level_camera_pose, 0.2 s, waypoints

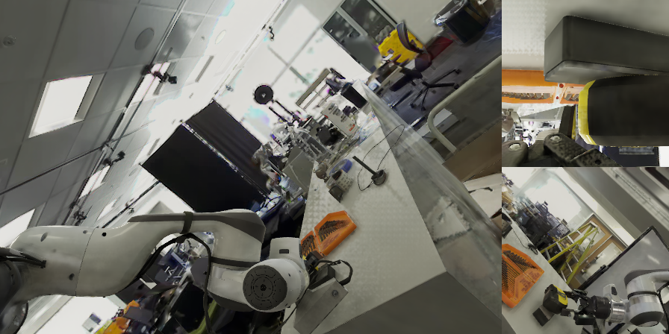R -185 350 742, -4 51 86, -100 -1 -4, 88. Camera 408, -8 7 99, 66 75 0
R454588436496551586400499496088

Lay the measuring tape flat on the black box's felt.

R454578427497561579400500496088
